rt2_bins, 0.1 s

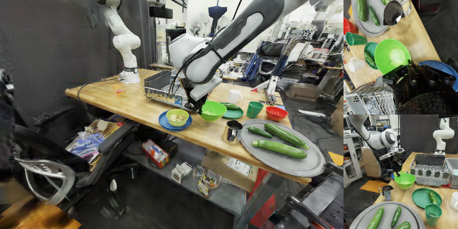R 632 145 94, -7 -38 -92, -7 92 -38, 4. Camera 197 529 436, 75 -39 -54, -45 -89 2

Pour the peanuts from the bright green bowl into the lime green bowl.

0 128 128 128 128 128 127 139
